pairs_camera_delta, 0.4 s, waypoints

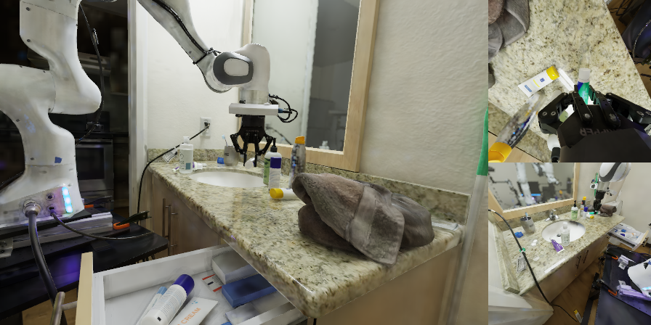R 20 1 763, -5 99 14, -99 -7 13, 29. Camera 208, 6 -99 -14

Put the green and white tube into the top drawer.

position x=-12 y=+19 z=-53 rotation rx=-2.2 ry=+21.1 rz=+4.1 grip=-29
